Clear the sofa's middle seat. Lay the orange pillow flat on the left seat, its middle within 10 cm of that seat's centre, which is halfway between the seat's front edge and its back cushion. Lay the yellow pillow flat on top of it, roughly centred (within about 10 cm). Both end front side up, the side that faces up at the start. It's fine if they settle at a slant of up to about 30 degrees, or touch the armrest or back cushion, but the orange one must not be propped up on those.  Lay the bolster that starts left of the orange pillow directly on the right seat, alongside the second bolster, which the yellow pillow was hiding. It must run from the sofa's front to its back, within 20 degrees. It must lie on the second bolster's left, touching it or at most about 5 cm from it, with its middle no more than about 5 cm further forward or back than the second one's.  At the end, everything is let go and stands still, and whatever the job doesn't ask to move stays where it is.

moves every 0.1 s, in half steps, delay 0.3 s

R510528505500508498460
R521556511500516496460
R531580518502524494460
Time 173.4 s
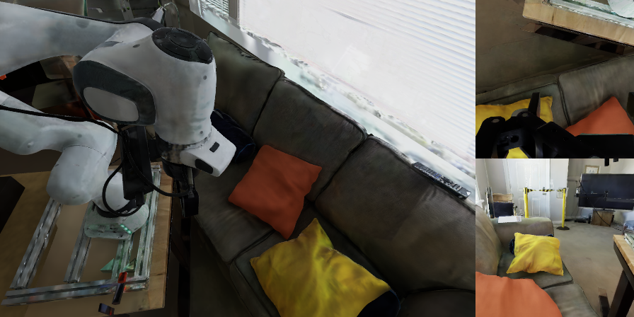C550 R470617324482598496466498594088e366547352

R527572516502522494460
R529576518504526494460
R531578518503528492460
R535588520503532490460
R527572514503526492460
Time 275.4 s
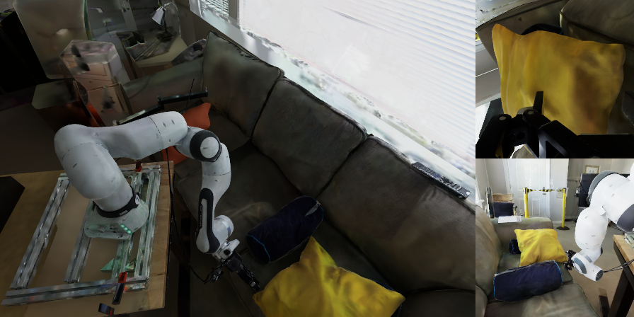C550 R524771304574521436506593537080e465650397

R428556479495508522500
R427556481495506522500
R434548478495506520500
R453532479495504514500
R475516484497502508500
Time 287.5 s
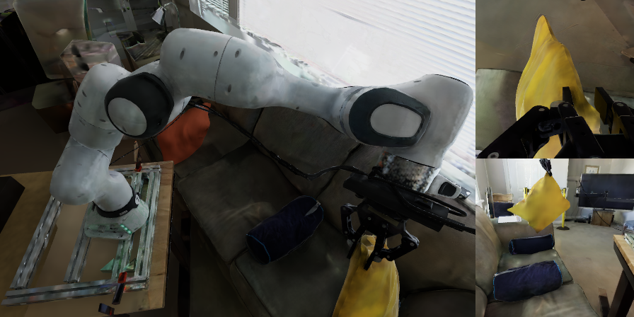C550 R562622291476581447431524568030e463568355

R498506500
R498504500
hold
hold
hold
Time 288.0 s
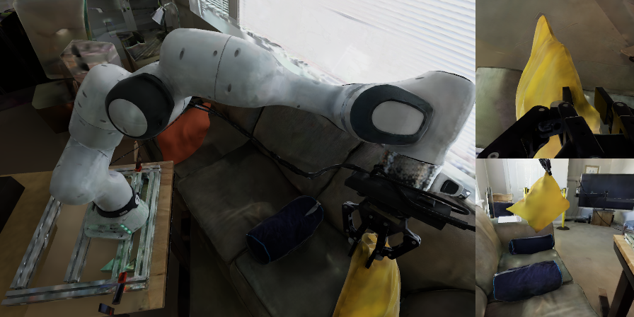C550 R562622291476581447431523568030e463568355

hold
R480498525502510500490
R463496551504520502490
R454494565506526504490
R447488580506530504490
R443484586506532502490
R447484580504530500490
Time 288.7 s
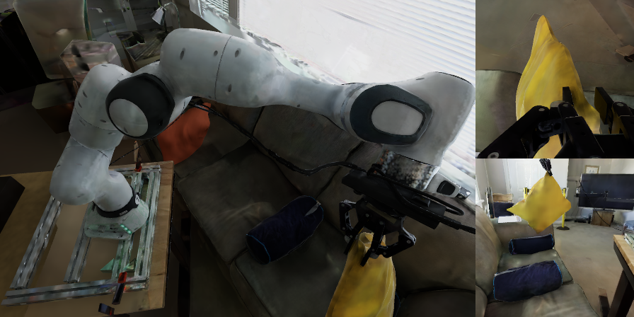C550 R559623295471582450434521573030e463568356

R445484582504532502490
R441486582506534502490
R443490578506534502490
R441490578504534502490
R437488582504534504490
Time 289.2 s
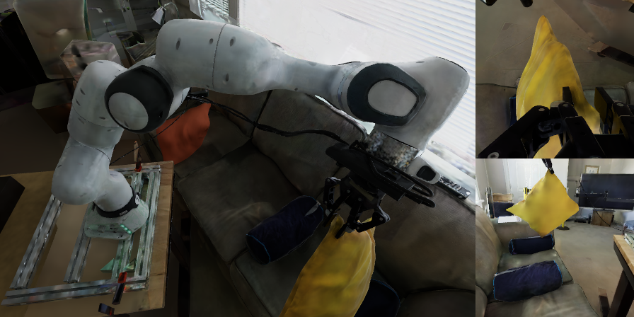C550 R550621309461583460448516584030e461566359

R439490576504532504490
R435490582504536504490
R433492585504540502490
R442492568504534502490
R442492568504536502490
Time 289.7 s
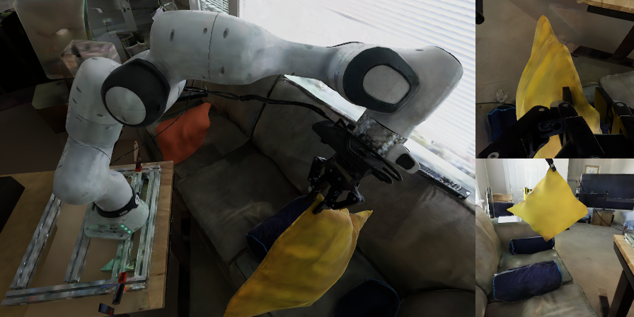C550 R542620323453584472464511593030e459564360

R440492570504540502490
R439494576506546502490
R439494580506548502490
R441494578506550502490
R441494574504550504490
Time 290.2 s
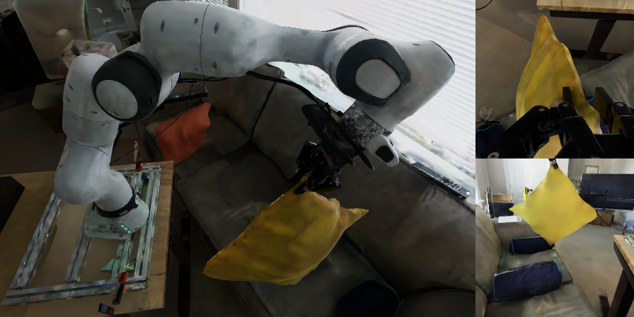C550 R535619335448584487485507599030e456561361

R442494570504550504490
R442496568504550504490
R444496566504552502490
R448498564504552500490
R452500561504552498490
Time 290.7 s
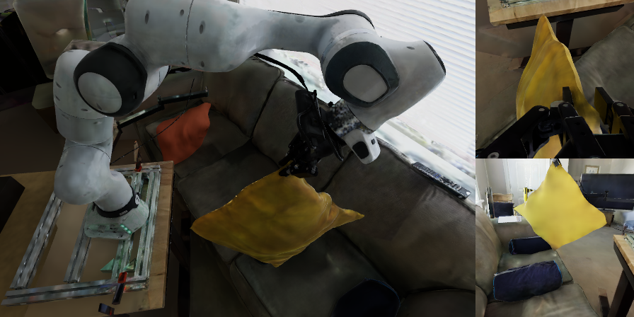C550 R528619348446584505513502599030e450556360

R456500561504552498490
R456502561506552498490
R456502561506552498490
R456504561506554500490
R456504561506554500490
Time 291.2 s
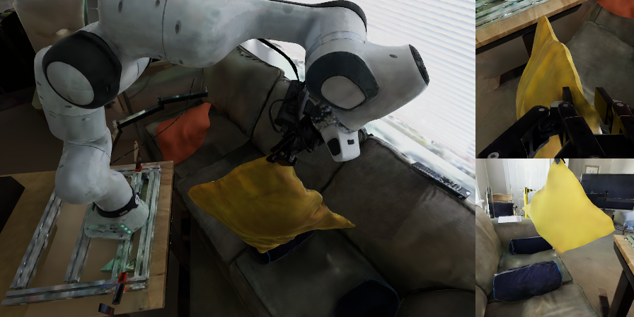C550 R523618358451584523541499591030e442551359

R458502561506554500490
R458502563506554500490
R460502563506554500490
R460500563506554500490
R460500563504554502490
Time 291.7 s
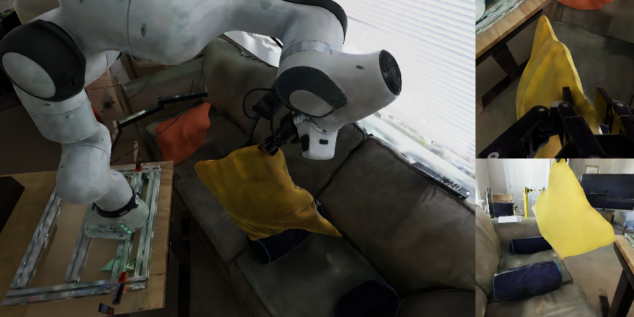C550 R519618368461584538565496576030e430545357

R462500565504554502490
R462500565504554502490
R464500566506554502490
R466498566506554502490
R468498564506554502490
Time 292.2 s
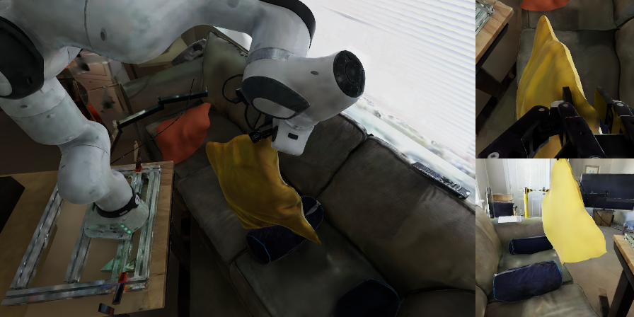C550 R516618377475584548584495553030e416541355

R470496564504554504490
R470496564504554504490
R472496564504554504490
R474498562504552504490
R474498562506552506490
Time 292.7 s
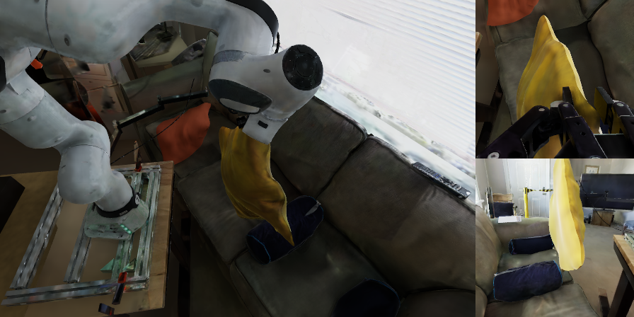C550 R514617387490583554596494526030e403539352

R476498560507552508490
R476496560509554509490
R478496558509554509490
R478494558509552511490e440510506
R480494555509552513490e445510510
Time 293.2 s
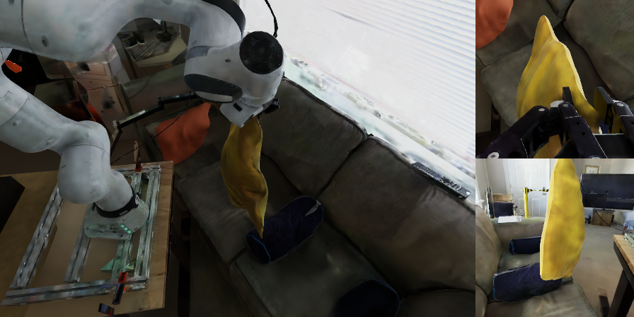C550 R513616398505583555600496498030e392540351

R481494553511550515490
R483496549511550515490
R485496547513550517490
R485496545515550519490
R487494545515550521490
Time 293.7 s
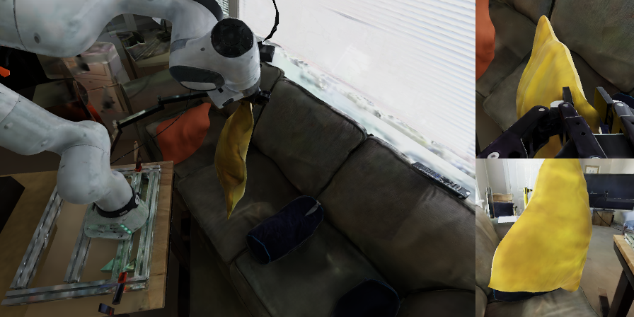C550 R511615410514582555595503470030e385541353

R487494545518548523490
R489492545518546523490
R489492545520546525490
R489490543522546525490
R489490543522546525490
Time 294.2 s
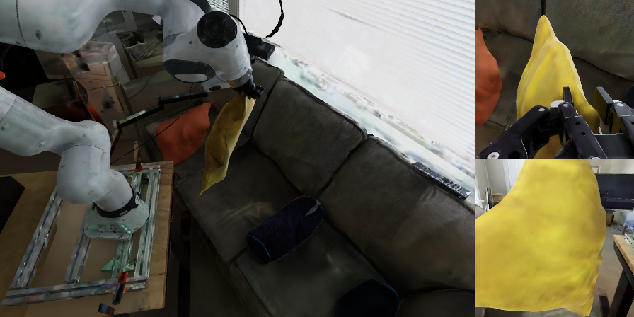C550 R509614420519580557584517448030e382541354

R491490543522544527490
R491490543522544527490
R492492529517534519490
R494492526517532519490
R495494522515530517490
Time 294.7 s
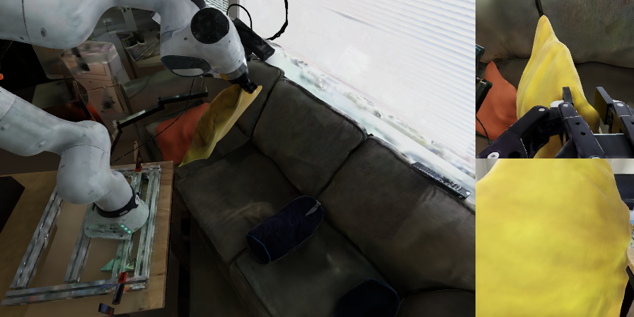C550 R507612430521577560566534433030e381541356

R495494522515530517490
R497494516513524513490
R497494514513522513490
R499496512513522513490
R499494514513522513490e485504519
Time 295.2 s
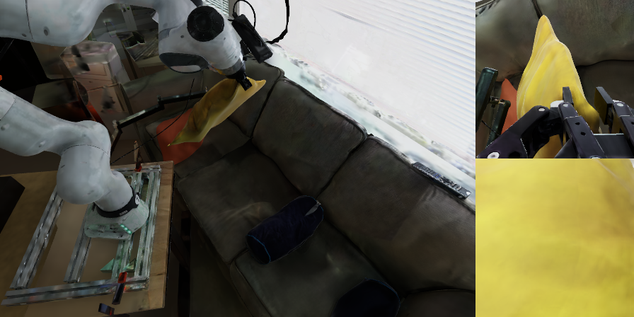C550 R507611435523575562553544428030e381542357

R499496516513524513490e483504521
R499494516513524513490
R499492510511520509490
R500490504509516507490
R502490498506512506490
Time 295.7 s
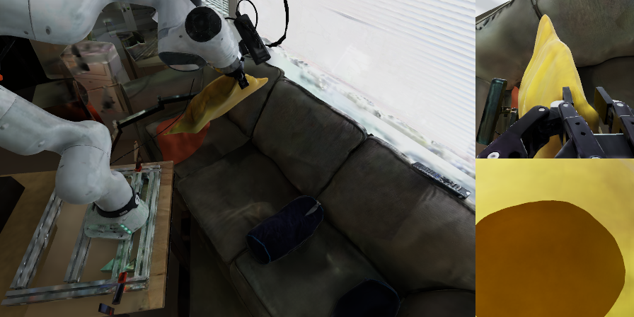C550 R506611439524573563544550426030e380542359

R502490496506510504490
R502490496506510504490
R502490496506510504490
R502492496506508504490
R500496496504506502490
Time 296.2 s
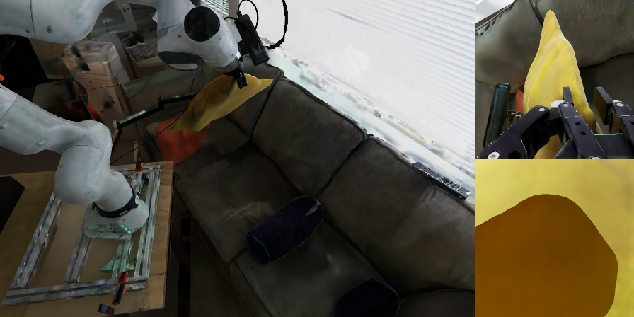C550 R506611440525573564541552425030e380542360

hold
R498504496
R498504498498500498473
R498508498496498498484
R498512498496498500493
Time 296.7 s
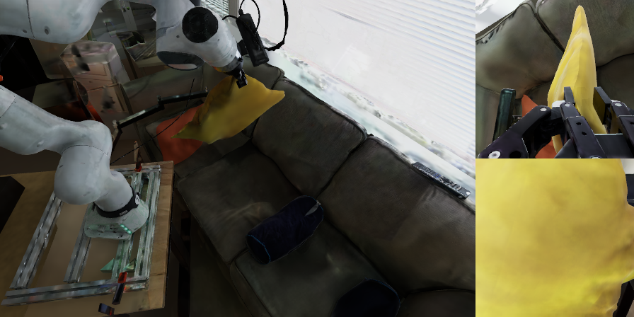C550 R506609440526571565537555425016e379542360

R500514498
R502512496
R502510498
R504506498
R504504500
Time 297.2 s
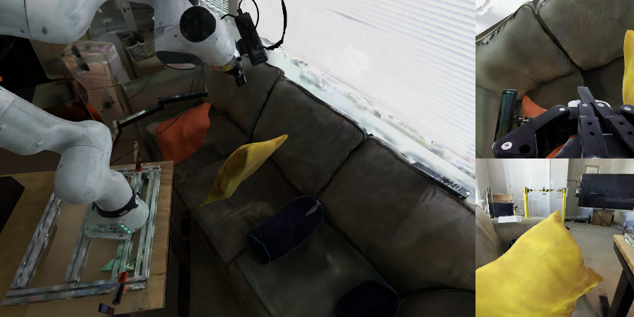C550 R506609439526571565537555425000e378542360

R504504500
R504502500
hold
hold
R502496502
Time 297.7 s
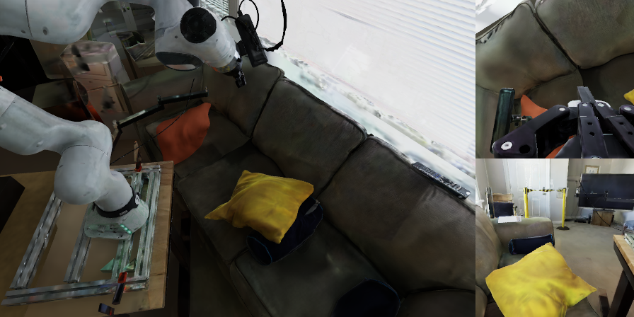C550 R506610439526572564537554424000e378542360

R502496502
R502496502
hold
hold
hold
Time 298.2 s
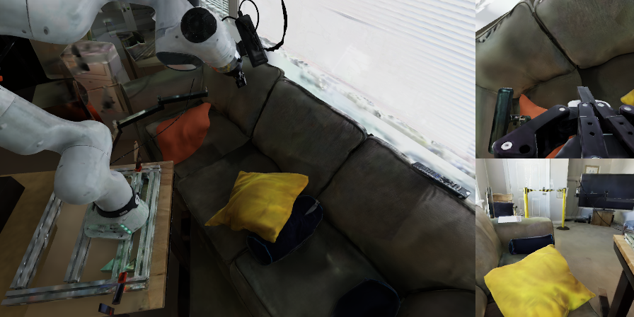C550 R506610439526572564538554424000e379542360

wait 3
R511516479504498502540
R523532456506498504540
R534548438508496505540
R525544448510496505540
R523546450512496507540
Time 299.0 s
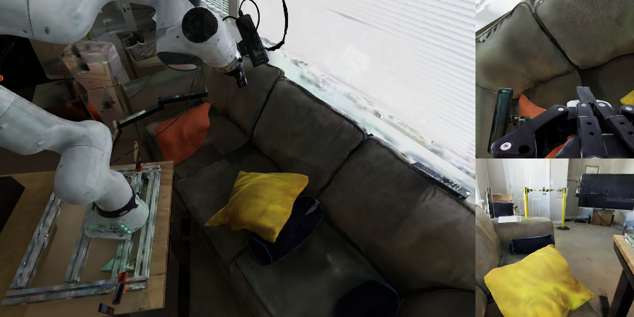C550 R508611437526572564538553424011e380542360

R521544453514494507540
R523548446514494507540
R515536461514496505540
R517538459514496507534
R519538459514494507526
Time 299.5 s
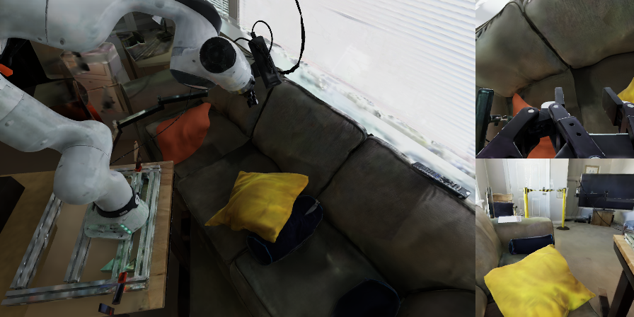C550 R515621425523571567539556427053e388540360

R525542450516494507517
R524528464514496505509
R528532462516496505500
R532534462516496505500
R535540454516494505500
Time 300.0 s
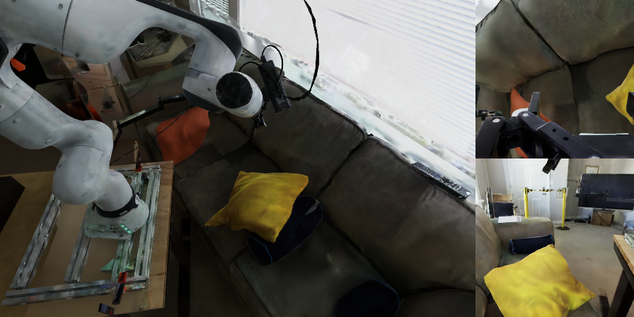C550 R519629414520569570538560430088e397539359

R528530464514496505500
R532532462516496505500
R534534462516496505500
R539538453518496505500
R532528466516496505500
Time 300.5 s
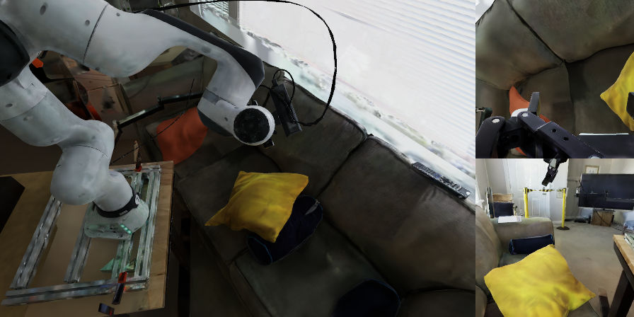C550 R524637404516566573538564433088e408540358

R536532462516496505500
R538534461516496505500
R541540453516496505500
R534530466514498503500
R536534462514496503500
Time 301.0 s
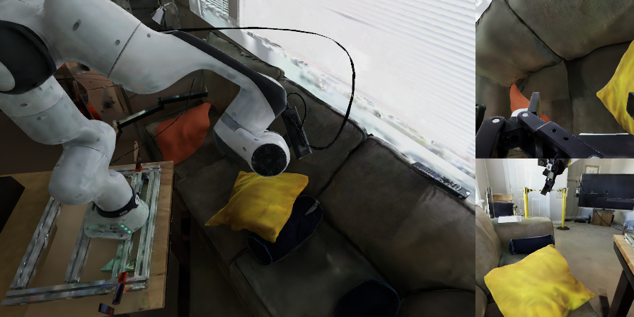C550 R530645394512563577538568438088e420542357

R537534459514496503500
R541538451516496505500
R534530464514496503500
R535534460514496503500
R537538457514496503500
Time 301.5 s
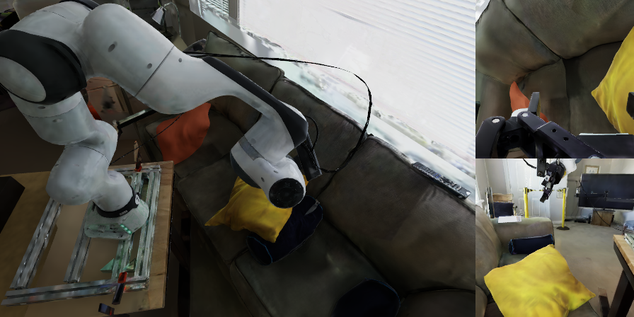C550 R536653384509560580537572442088e433546355

R543542451514494505500
R534530462512496503500
R535536458512496503500
R537538455512494505500
R541542447514494505500
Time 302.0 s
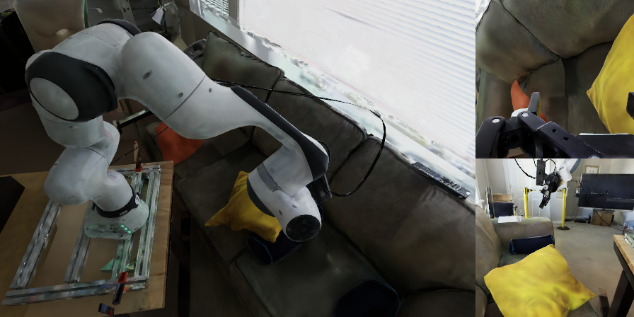C550 R542661374507555583536576446088e445553350

R533532460512494503500
R531540456510494503500
R531544454510492505500
R533548448510492505500
R525538458508492503500
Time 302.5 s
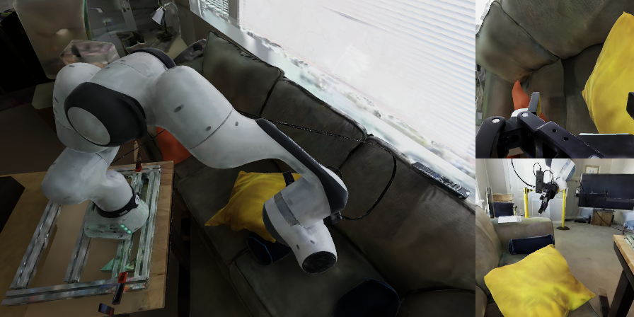C550 R548669364505551586535580451088e456563345

R521544455508492503500
R519550453506492504500
R519556447506492504500
R513542461506492504500
R511548459506492504500
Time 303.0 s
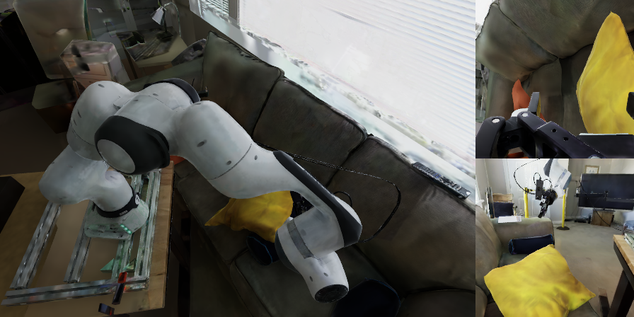C550 R552678354503547588535582455088e465574338

R509554457506492504500
R509562451506492502500
R506548466504494502500
R502554464504494502500
R500556464504494502500
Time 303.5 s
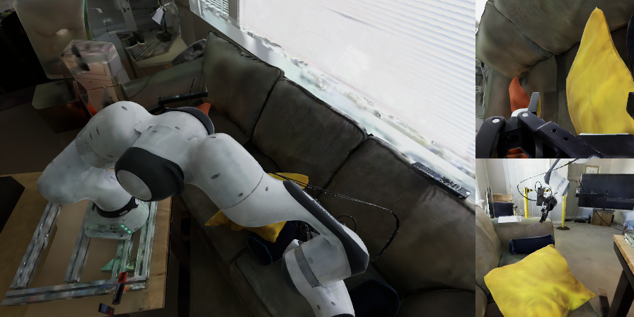C550 R555688344501546589534584457088e470586332

R497562458504494502500
R498548470504494500500
R496554468504494500500
R494558466502494500500
R494566462502494500500
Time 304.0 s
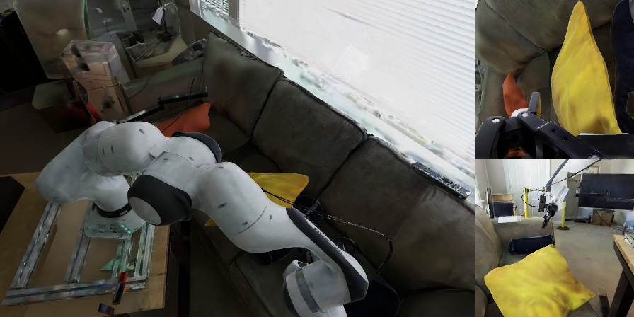C550 R554700335500545589533584458088e472598326

R496550474504494500500
R491556479504494500500
R485562481504494500500
R481568481502494500500
R483554489504494500500
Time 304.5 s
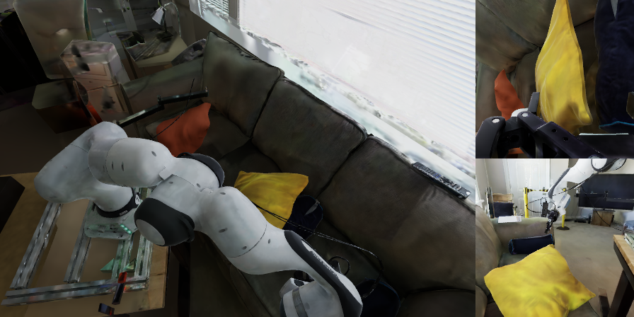C550 R553711327500545589534584458088e473610321

R482546497504494500500
R484538503504496500500
R484532507
R485526509
R489522509
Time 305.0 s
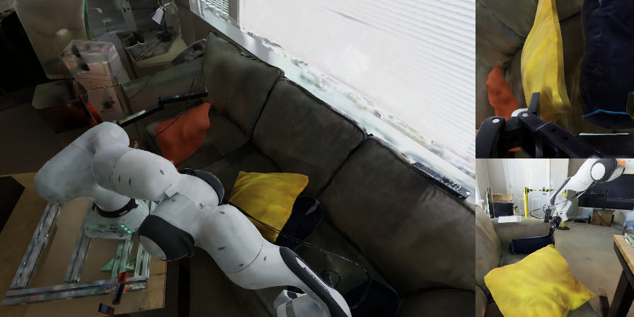C550 R549723323500545589534584458088e472620317

R491518509
R493516509
R495516508
R494516506
R494516506
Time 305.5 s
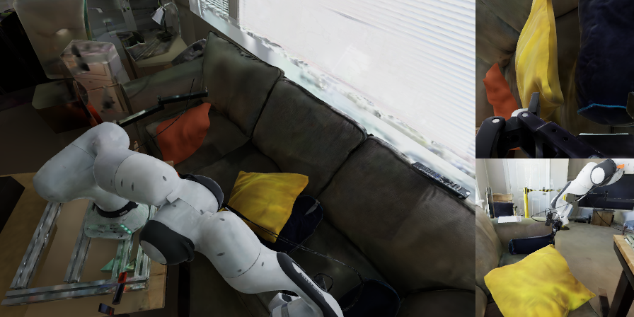C550 R546728323500544590534585459088e471623316

R496512506
R501506508
R503502508
R505500508
R505500508
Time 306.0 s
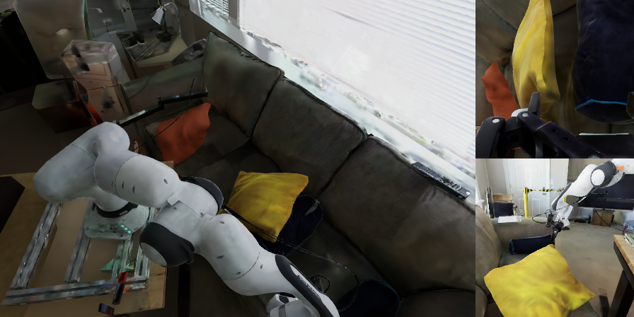C550 R544731322499543590534585459088e471625316

R502502506
hold
hold
hold
hold
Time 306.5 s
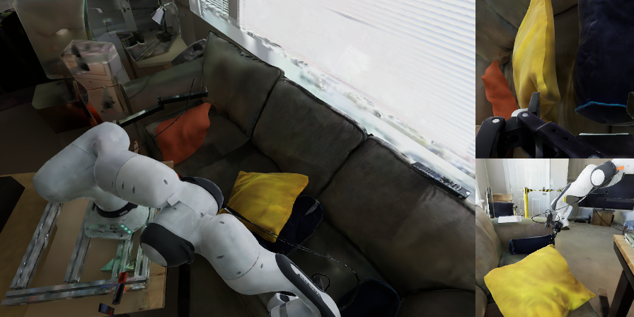C550 R545731323499543590535585460088e471625316

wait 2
R485492523508496501500
R471486544514494503500
R460482565520492505500
R453480575524492502500
R457484573520492503500
R464486568514494501500
R473484548510496501500
R481484541506498500500
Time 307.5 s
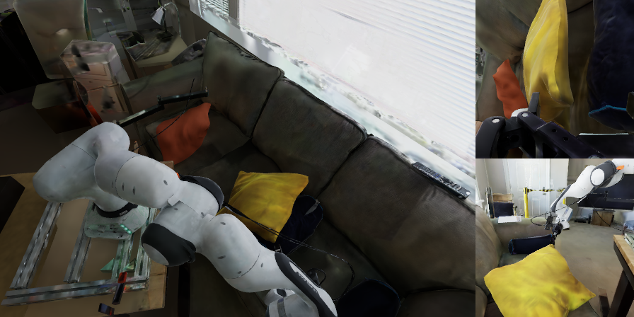C550 R541731333495535594535588469088e472626317

R486484535
R488486533
R492486527
R494488524
R495488522
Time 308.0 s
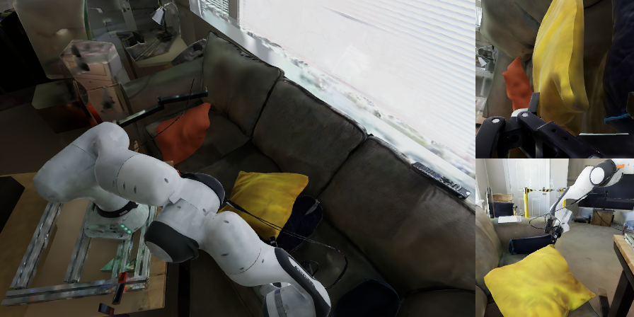C550 R538732340493531595535590473088e473625319

R498490524
R498490524
R498492526
R497490520
R499488516
